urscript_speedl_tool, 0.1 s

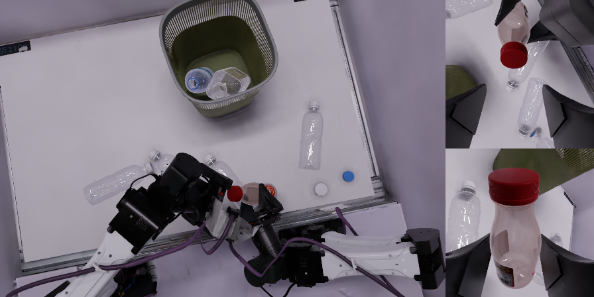R 74 852 -42, -42 23 88, 64 -61 46, 57. L -17 769 -36, 70 71 -6, -31 22 -93, 76. Camera 1030, 0 100 9, 100 0 0

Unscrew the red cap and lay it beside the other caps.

speedl(in_tool([0.000, 0.000, 0.000, 0.00, 0.00, 0.00]), a=5) # right
rq_move(126) # right
speedl(in_tool([0.008, 0.002, 0.036, -0.01, 0.01, -0.77]), a=5) # left
rq_move(69) # left
